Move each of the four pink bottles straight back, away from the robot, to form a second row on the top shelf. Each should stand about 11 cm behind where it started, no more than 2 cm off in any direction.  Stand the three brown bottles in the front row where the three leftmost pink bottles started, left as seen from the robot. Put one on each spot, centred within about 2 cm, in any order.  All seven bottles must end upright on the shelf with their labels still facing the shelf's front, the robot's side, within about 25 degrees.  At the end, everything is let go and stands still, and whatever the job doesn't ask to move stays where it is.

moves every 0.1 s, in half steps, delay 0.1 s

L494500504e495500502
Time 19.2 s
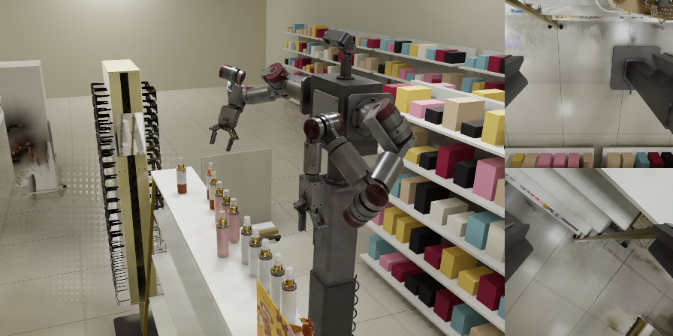C520 R460684806470595489418480553082e481642862 L541687586500600501464499593082e578639559

L474498514499494502500e478496509
L453500530497490503500e457494519
L433498544494488506500e436488530
L417496555491486507500e421480542
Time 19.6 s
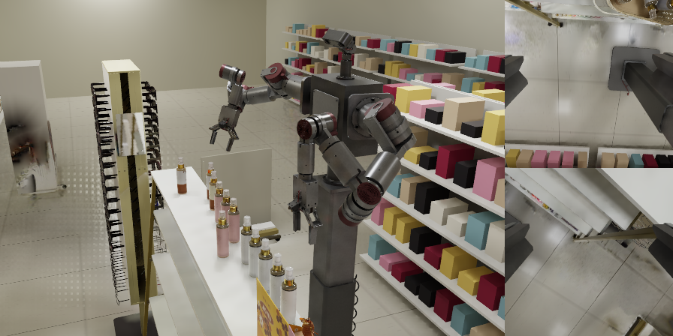C520 R460684806470595489418480553082e481642862 L532689593501600498456502590082e568637565

L405490564486484510500e409468553
L396482567482482515500e405458564
L389472567478482520500e406446573
L386462564474482527500e411436579
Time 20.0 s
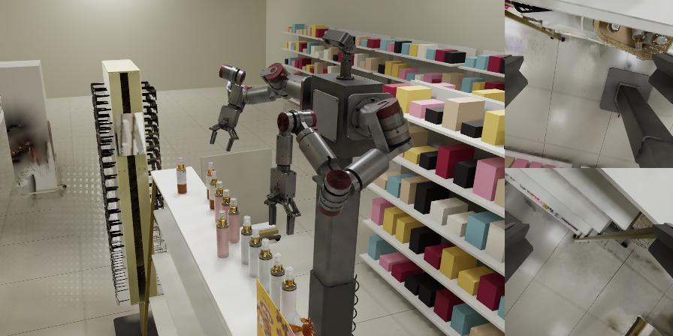C520 R460684806470595489418480553082e481642862 L515687605494599486443509582082e553631576

L386452557472482532500e422428583
L388440554474482537500e434424585
L395432546475484540500e448426581
L406430537478488539500e461432575
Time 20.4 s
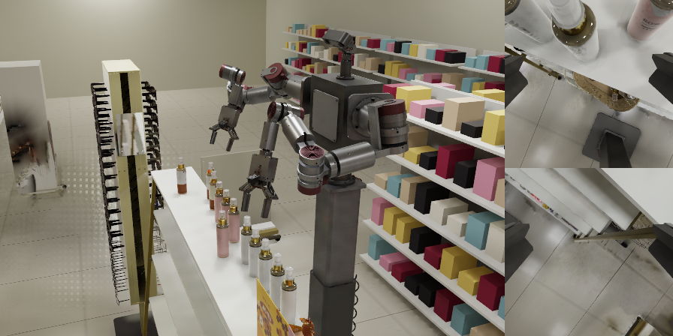C520 R460684806470595489418480553082e481642862 L491677616473588462428507569082e538617593

L422434530482490534500e473440565
L441444522486492527500e483454549
L461460514491496518500e492470529
L483480505497500508500e497486509
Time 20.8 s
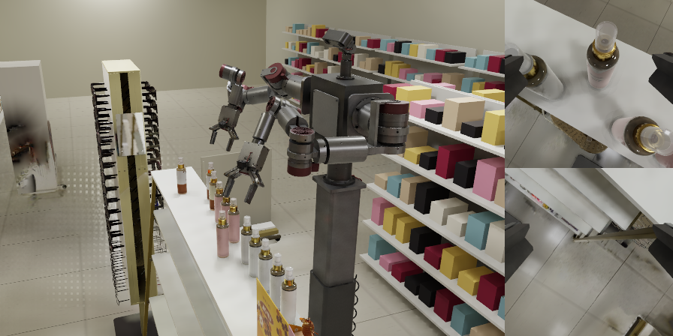C520 R460684806470595489418480553082e481642862 L481669620462580453424502565082e534609602

L494488500
L496492499
L496492499
L494492500
L494492500
L498496499
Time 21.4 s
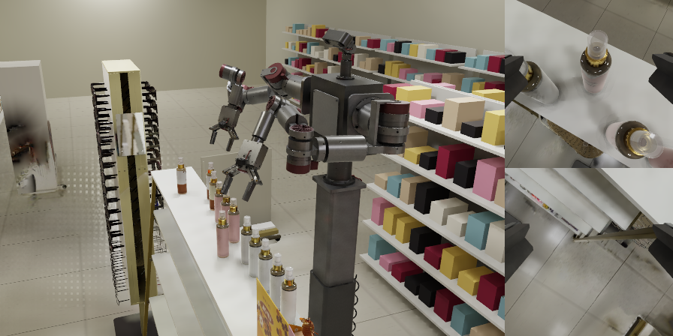C520 R460684806470595489418480553082e481642862 L481668620461579453424501565082e534608603

hold
hold
hold
L494510498499500502473
L491520495499500502473
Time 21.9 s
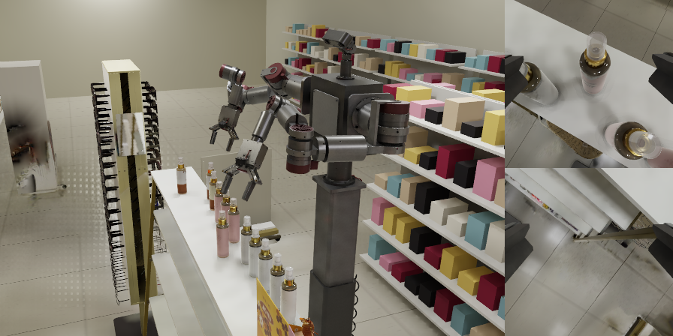C520 R460684806470595489418480553082e481642862 L480667620460579453424500565074e534608603

L491526495500500500482
L489528494
L491528495
L492528493
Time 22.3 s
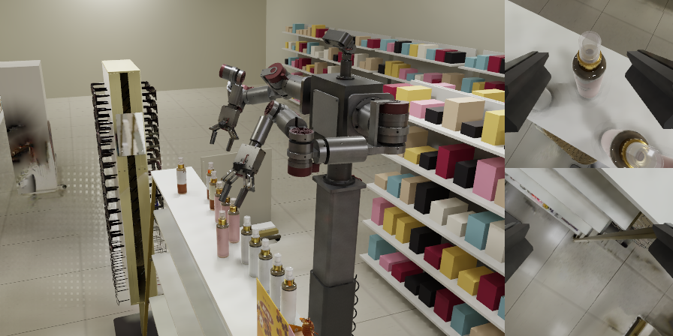C520 R460684806470595489418480553082e481642862 L477673620460579453424500565055e534611602

L492528493
L493522495
L494522494
L494524494
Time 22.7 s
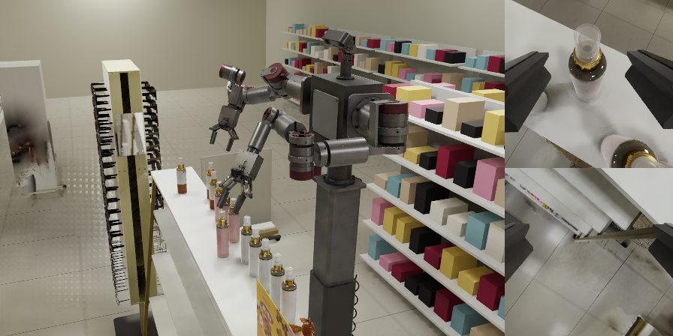C520 R460684806470595489418480553082e481642862 L476678618460579453424500565055e535614602

L494528492
L493528491
L495528490
L496522492
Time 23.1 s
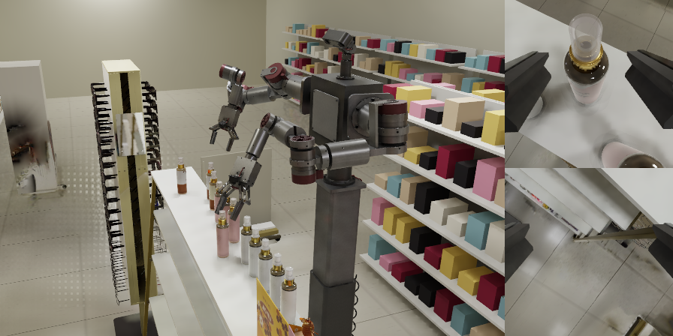C520 R460684806470595489418480553082e481642862 L474683616460579453424500565055e535616601

L496522492
L494524494
L494524492
L496520494
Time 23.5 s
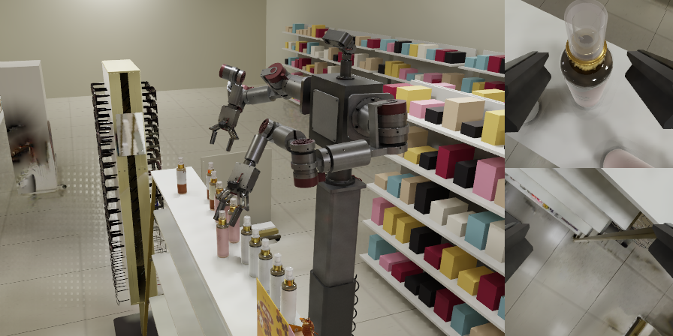C520 R460684806470595489418480553082e481642862 L473688615460579453424500565055e536618600

L496518494
L498516495
L498514495
L498514495
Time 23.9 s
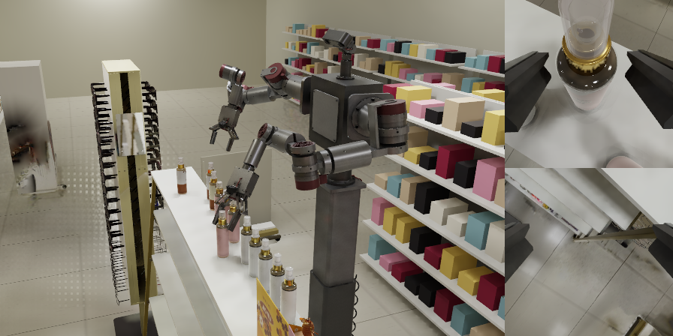C520 R460684806470595489418480553082e481642862 L472691614460579453424500565055e536620599

L497512497
L501506498500500500460
L500502500500500500460
L500500500500500500460
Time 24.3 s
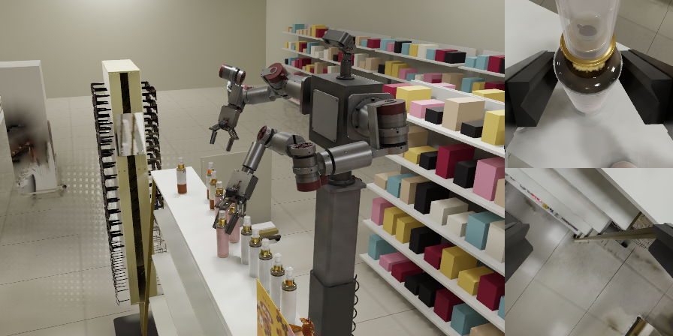C520 R460684806470595489418480553082e481642862 L472692613460579453424500565040e536620599

L500500500500500500461
L500502500500500500461
L500500500500500500461
L496490499
L489480496
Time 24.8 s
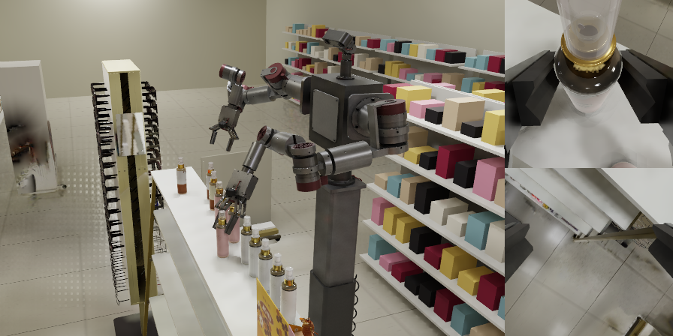C520 R460684806470595489418480553082e481642862 L472692613460579453424500565040e536620599

L485476495
L487476495
L494488500
L497496501
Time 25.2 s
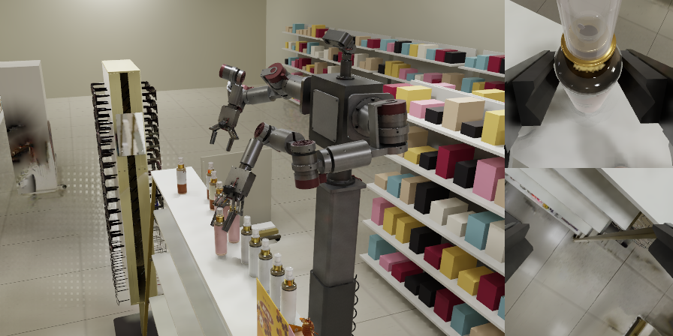C520 R460684806470595489418480553082e481642862 L470689612460579453424501565040e536618599

hold
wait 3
L489502496e499498502
L463508491501504498490e498498506
L434510483501506498490e497496509
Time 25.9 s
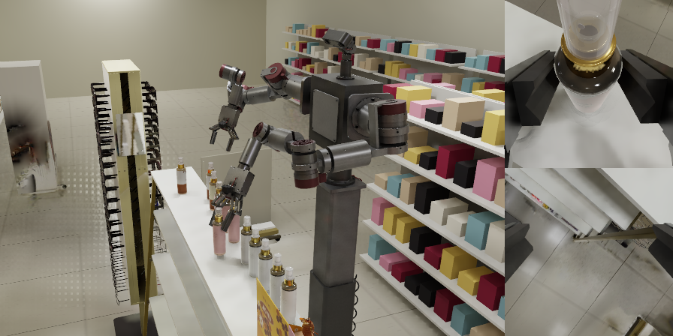C520 R460684806470595489418480553082e481642862 L464690611460580454426501567040e536618600

L420508474500508500490e495494513
L423502471501508503490e497494509
L447498477e497496508
L478498490e498498506
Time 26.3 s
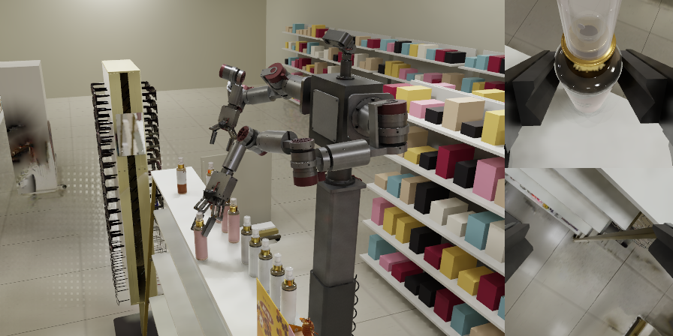C520 R460684806470595489418480553082e481642862 L451690606458579456428500570040e535617601

L496500501
hold
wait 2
L498502499
L496506499
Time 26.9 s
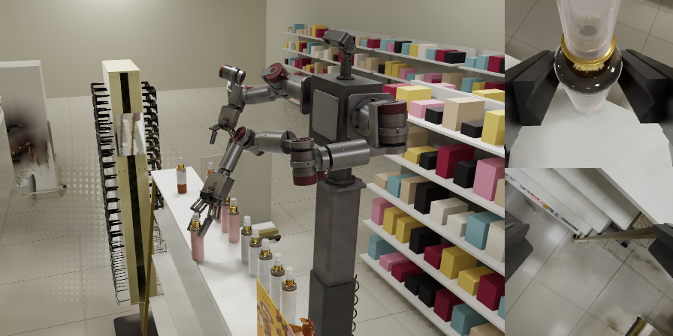C520 R460684806470595489418480553082e481642862 L451690606458579456428500570040e535617602

L496506499
L496506499
L496506499
L496506499
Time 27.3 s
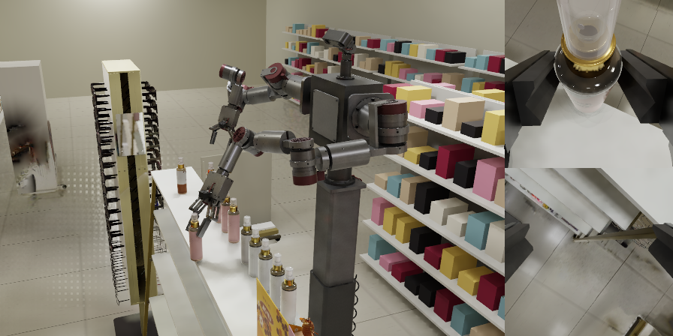C520 R460684806470595489418480553082e481642862 L450691606457579456428500570040e535617603

L496504499
L498504499
L498504499
L499504497
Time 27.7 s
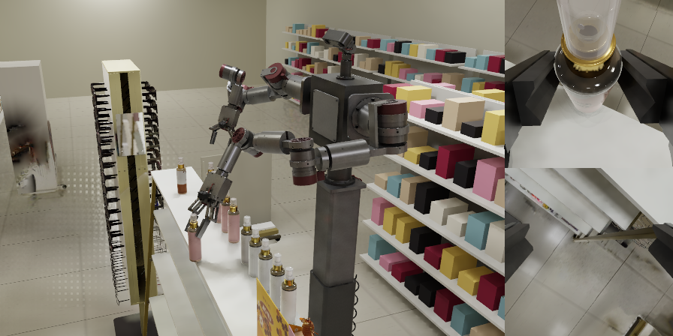C520 R460684806470595489418480553082e481642862 L449691606457579456428500570040e535617603

L498504499
L498506499
L500506500
L500506500
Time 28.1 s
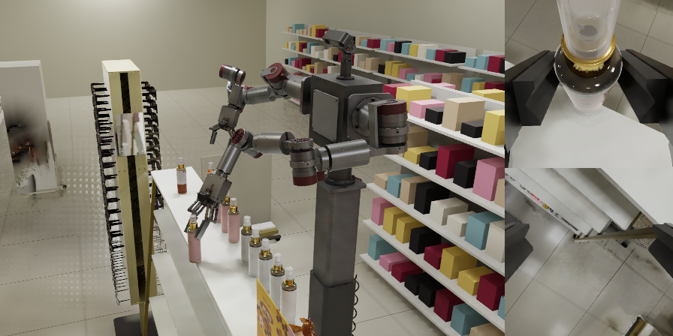C520 R460684806470595489418480553082e481642862 L449692606457579456429500570040e535618603

L500506500
L503506499
L502506501
L501504498
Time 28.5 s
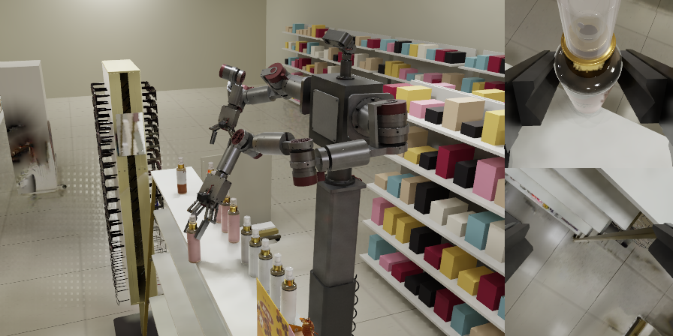C520 R460684806470595489418480553082e481642862 L448692606456579456429500570040e535618603

L502504501
L502504501
L502504501
L502504501
L502504501
L502504501
L502504501
L503504499
L503504499
L502504501
L502504501
L502504501
L506504502
L506504502
L506504502
L508504503
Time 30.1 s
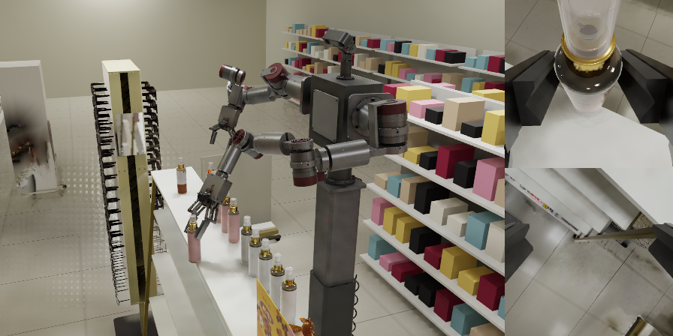C520 R460684806470595489418480553082e481642862 L449692606456578456429500570040e535618603

L508504501
L504504499
L503506499
L502506501
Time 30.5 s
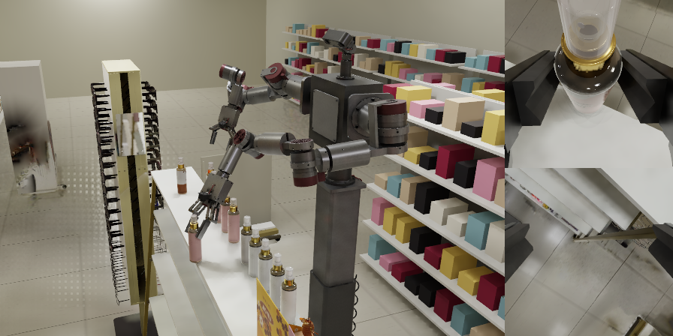C520 R460684806470595489418480553082e481642862 L450692606456578456429499570040e535618603

L504504501
L504504499
L503504499
L502504501
L502504501
L502504501
L504504501
L504504499
L503506499
L502504501
L502504501
L502504501
L504504501
L506504502
L506504500
L504504499
L502506501
L502506501
L504504501
L504504499
L503504499
L502504501
L502504501
L503504499
L504504499
L504504501
L502506501
L502504501498500499514
L503504499498500499508
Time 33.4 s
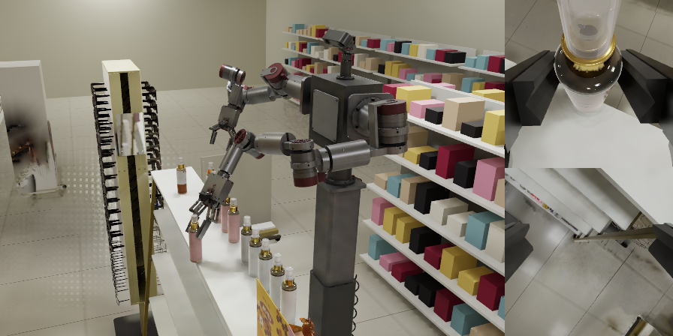C520 R460684806470595489418480553082e481642862 L450692606456578456429500570044e535618602

L502506501501500498506
hold
hold
hold
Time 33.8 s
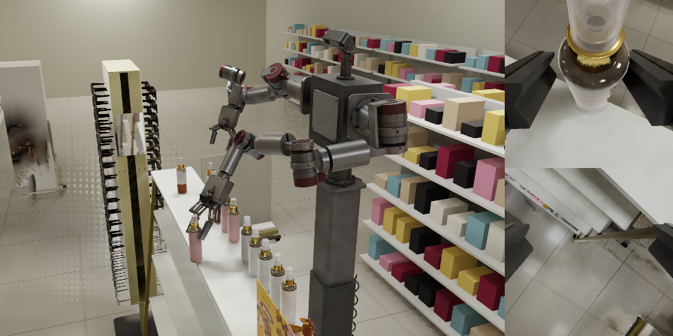C520 R460684806470595489418480553082e481642862 L451693606457579456429500570048e535618603

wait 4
L500500500500500500512
L500500500500500500512
L500500500500500500508
hold
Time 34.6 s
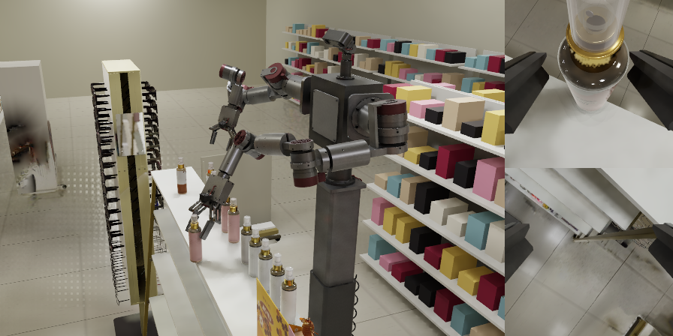C520 R460684806470595489418480553082e481642862 L450693606457579456429500570059e535618603

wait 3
L508494507
L514486514
L517484517
L517484517
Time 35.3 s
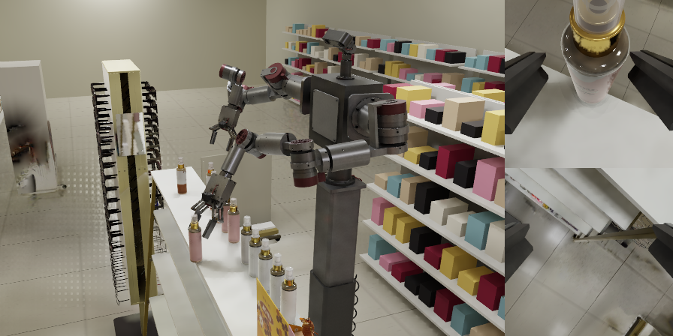C520 R460684806470595489418480553082e481642862 L454692609458579456429501570059e535618603

L516484516
L516484516
L515484518
L509490512
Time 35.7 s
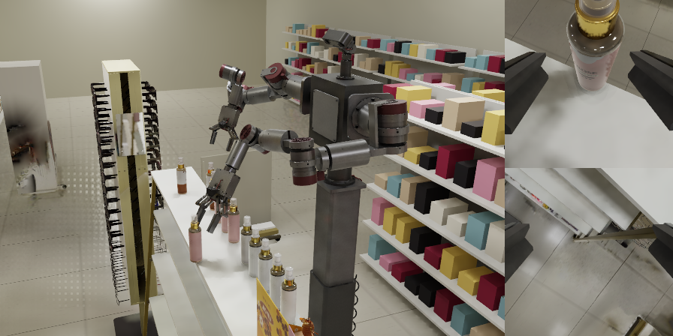C520 R460684806470595489418480553082e481642862 L457689612458579456428501570059e535617603

L503496503
hold
hold
hold
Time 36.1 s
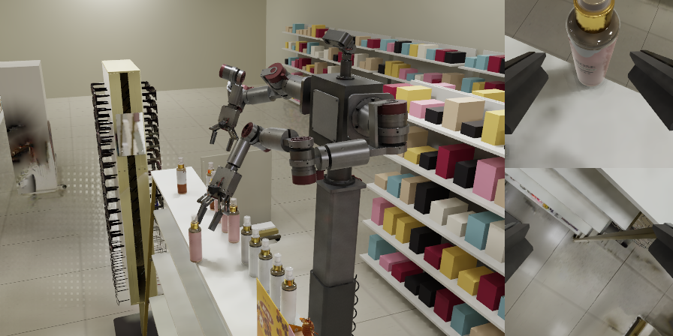C520 R460684806470595489418480553082e481642862 L457688612458579456429501570059e535616602

L503498510500504500500e501498496
L514490533505510498500e501488492
L532482560508520494500e501478485
L549472579509528493500e502468482
L563464586509532493500e503464480
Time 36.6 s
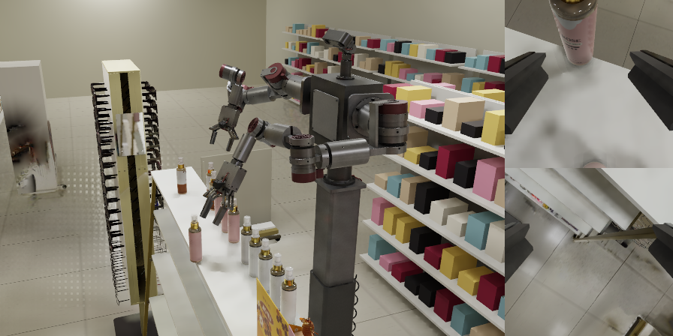C520 R460684806470595489418480553082e481642862 L466685627455583468442500581059e535611600

L572460578507534492500e505462479
L579464566503534492500e507462479
L576468550502530494500e507466481
L561474532499524496500e506474483
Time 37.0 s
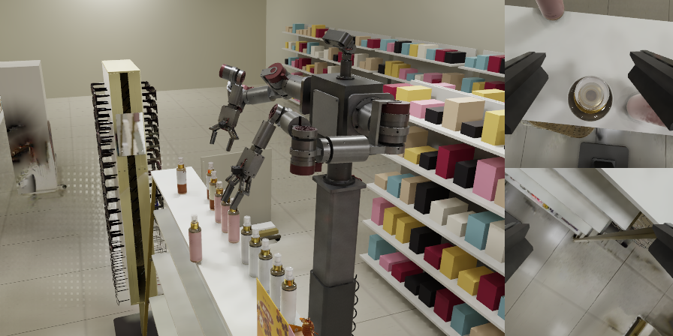C520 R460684806470595489418480553082e481642862 L482678640454587481462500593059e536605596

L537484515499516497500e503484491
L515494505500506500500e502492494
hold
hold
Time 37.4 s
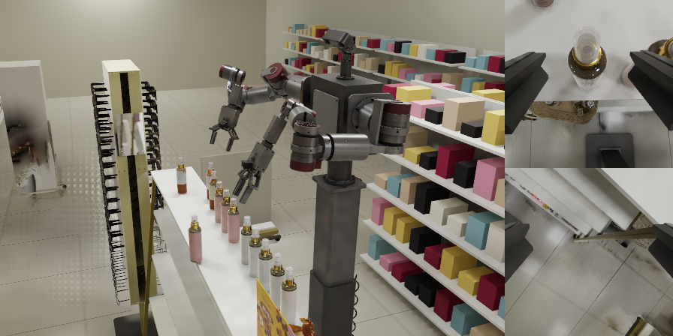C520 R460684806470595489418480553082e481642862 L485676642453587483466500594059e537603594

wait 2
L496510499500500500496
L492522497
L493528495
L495528496
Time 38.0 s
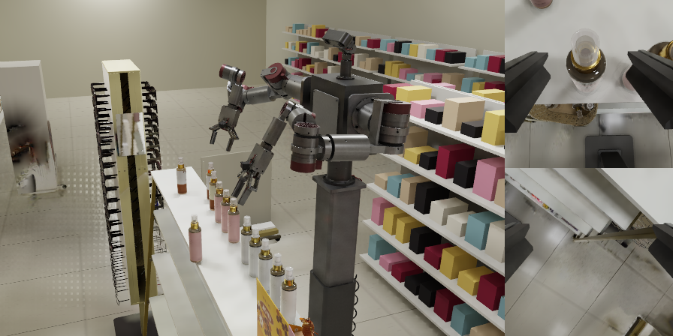C520 R460684806470595489418480553082e481642862 L484679641453587484467500594056e537604594

L495526496
L493526495
L493528495
L492530497
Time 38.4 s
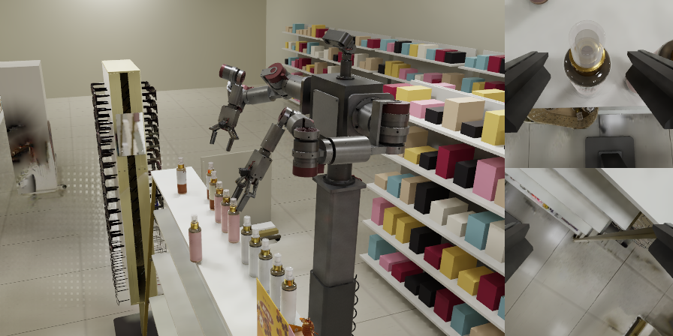C520 R460684806470595489418480553082e481642862 L482685640453587484467500594056e537608594

L492530497
L494528498
L494528498
L493530495
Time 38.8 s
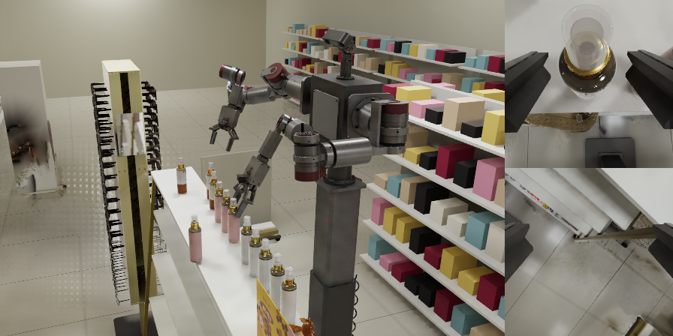C520 R460684806470595489418480553082e481642862 L480691640453587484467500594056e537611593

L497520497
L500508500499500497460
L500502500500500500460
L500500500500500500460
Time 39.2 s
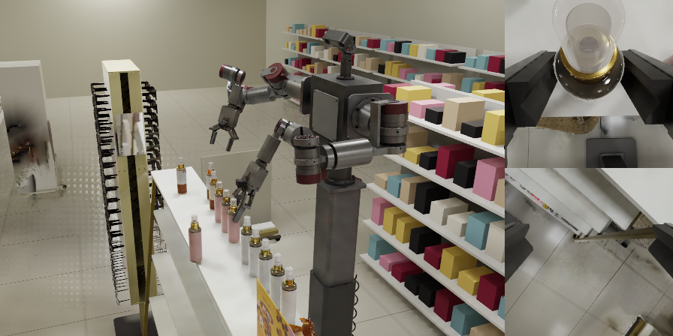C520 R460684806470595489418480553082e481642862 L480692639453587483466500594040e537612593

L500500500500500500461
L499500502500500500461
L500502500500500500461
L494490498
L489478496
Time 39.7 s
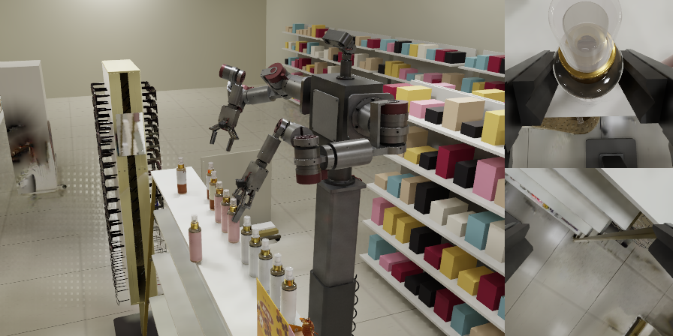C520 R460684806470595489418480553082e481642862 L480692639454587483467501594040e537611593

L485474495
L484474497
L485476495
L489480496
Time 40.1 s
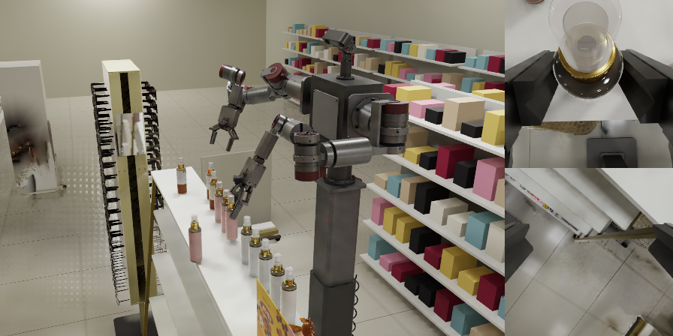C520 R460684806470595489418480553082e481642862 L477688638454587483467501594040e537609593

L489480496
L487476495
L484474497
L484474497
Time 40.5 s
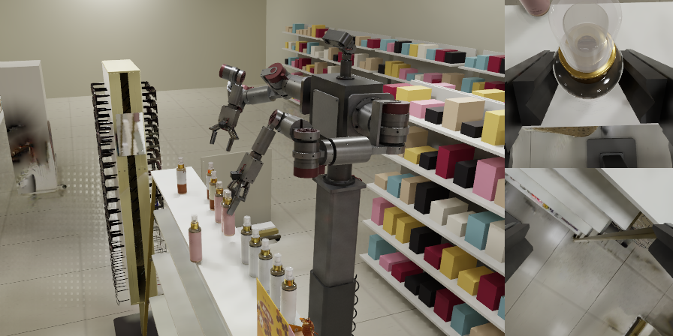C520 R460684806470595489418480553082e481642862 L475684637454587483467501594040e537607593

L484474497
L491482497
L494490498
hold
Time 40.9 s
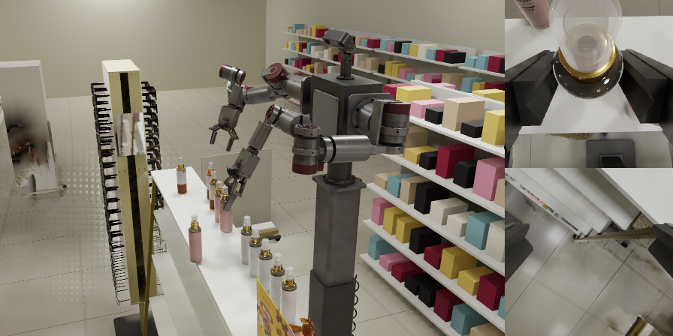C520 R460684806470595489418480553082e481642862 L473680637454587483467500594040e537604593

hold
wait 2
L492508499e499498504
L468530493501496496490e495496513
L442548484499492496490e491494526
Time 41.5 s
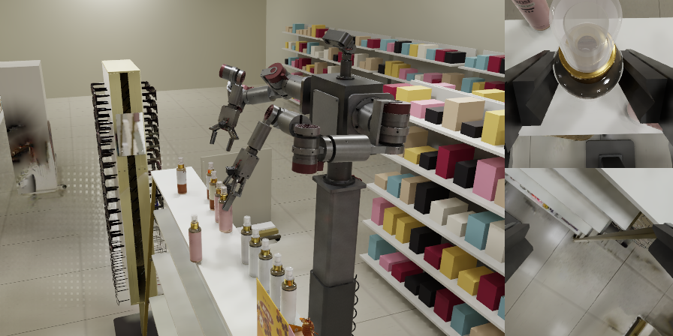C520 R460684806470595489418480553082e481642862 L470683636455588483466501594040e537604595

L425548473500490500490e489494532
L421536470501492504490e490494528
L443518476499494504490e493496519
L478506490e497498509
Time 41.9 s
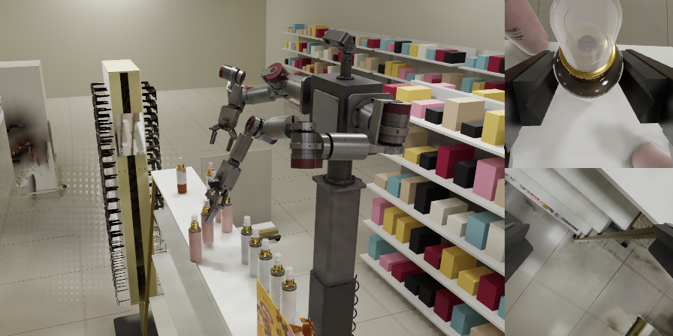C520 R460684806470595489418480553082e481642862 L455690630455587480460501592040e535603599

L496500501
hold
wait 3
L500510500
L502522501502502501490
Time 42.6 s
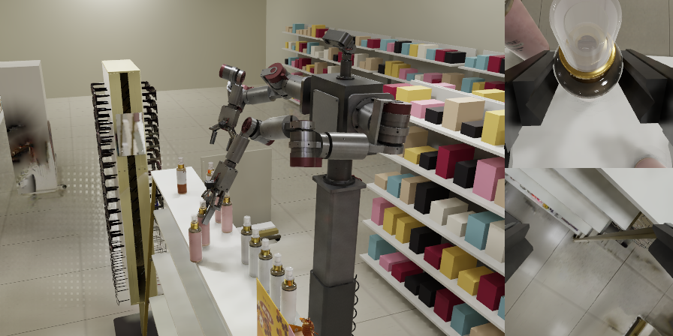C520 R460684806470595489418480553082e481642862 L454690630455587480460500591040e535603600

L502520501
L501514496
L500506500500500500521
L500502500500500500521
